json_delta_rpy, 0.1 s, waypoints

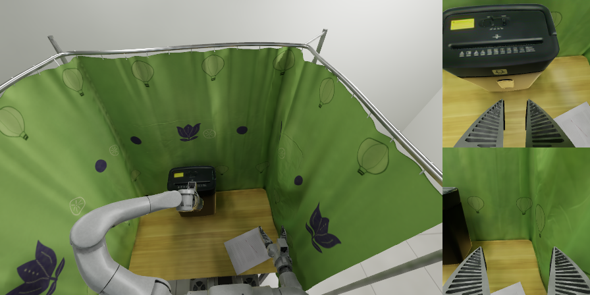R 352 -269 341, 93 -3 -38, -3 -100 0, 119. L 492 142 411, 43 -4 -90, -8 -100 0, 39. Camera -51 27 1428, 69 -4 -72, -6 -100 -1

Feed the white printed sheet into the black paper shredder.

{"left": {"position": {"x": -22.5, "y": -16.3, "z": -24.9}, "rotation": {"roll": 0.2, "pitch": 0.3, "yaw": 0.1}}}
